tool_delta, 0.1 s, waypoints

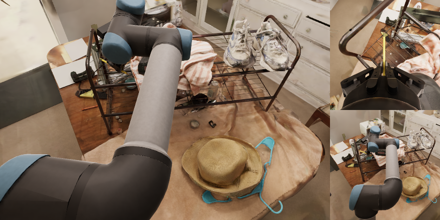R -171 517 639, -28 93 22, 61 0 79, 7. Camera 872, 0 77 64, 100 0 0

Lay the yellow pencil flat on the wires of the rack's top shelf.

R496500509500500500493
